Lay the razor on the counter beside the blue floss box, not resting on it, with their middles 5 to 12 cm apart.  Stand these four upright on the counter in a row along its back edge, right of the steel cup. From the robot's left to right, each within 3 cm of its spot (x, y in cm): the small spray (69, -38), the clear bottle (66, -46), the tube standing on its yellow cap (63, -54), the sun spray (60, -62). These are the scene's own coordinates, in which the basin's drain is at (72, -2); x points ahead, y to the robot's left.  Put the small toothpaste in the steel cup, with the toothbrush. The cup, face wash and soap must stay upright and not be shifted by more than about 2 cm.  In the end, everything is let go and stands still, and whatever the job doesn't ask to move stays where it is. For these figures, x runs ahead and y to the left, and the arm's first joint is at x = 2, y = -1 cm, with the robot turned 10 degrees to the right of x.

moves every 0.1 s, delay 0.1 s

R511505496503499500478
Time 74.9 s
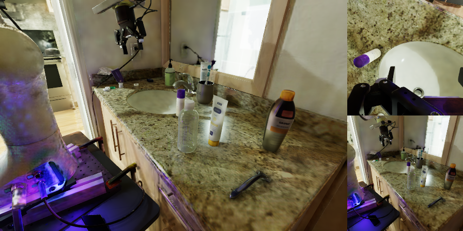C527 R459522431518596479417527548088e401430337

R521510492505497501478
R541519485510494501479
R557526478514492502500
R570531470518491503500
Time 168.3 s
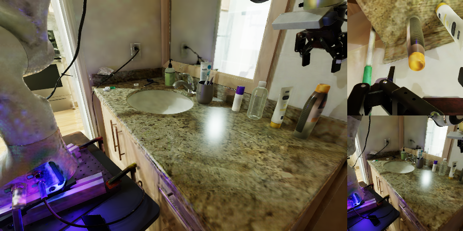C527 R610524373535593507481500598087e469454345

R503500501
R503500501
R503500501
R503500501
R503500501
R503500501
R503500501
R503500501
R503500501
R503500501
R503500501
R503501501
R502501501
R502501500
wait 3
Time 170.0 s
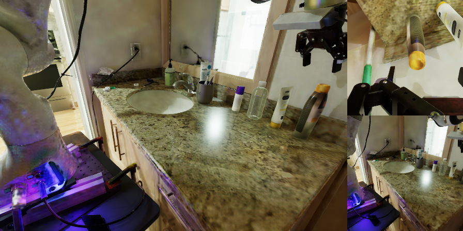C527 R610525373535593507481500598087e470455345

hold
hold
hold
hold
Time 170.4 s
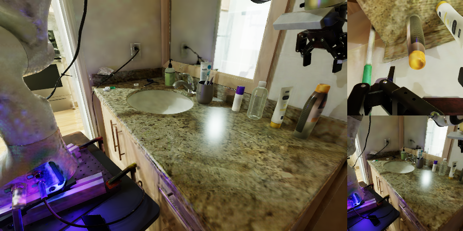C527 R610524373535593507481500598087e470455345

done
